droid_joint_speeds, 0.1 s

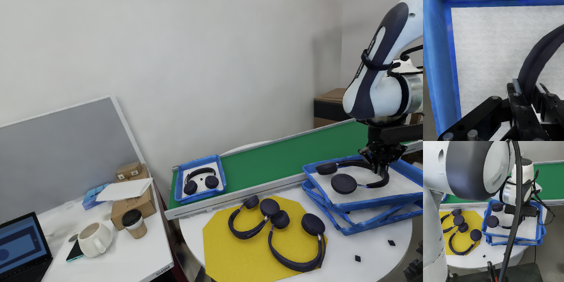R joints -34 26 1 -131 0 152 -13, 421 -275 131, -8 6 -100, 35 94 3, 16. Camera 58 315 599, 90 -17 -40, -28 -93 -24

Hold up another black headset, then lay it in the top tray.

[-0.02, 0.09, 0.00, 0.03, 0.00, 0.06, -0.01, 1.00]
